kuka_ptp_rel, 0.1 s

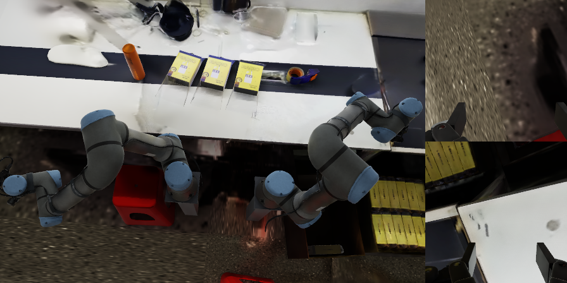R joints -135 -97 -109 -53 86 -210, 295 -718 177, 9 -18 -98, 27 95 -15, 62. L joints 24 -118 -100 -28 74 39, -99 943 111, 9 46 -88, 95 -31 -7, 88. Camera -328 45 1475, 37 3 -93, 8 -100 0

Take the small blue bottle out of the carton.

R: PTP_REL {A1 -3.90, A2 -5.70, A3 -2.00, A4 4.85, A5 -0.21, A6 2.86}
R: GRIP(62.4)
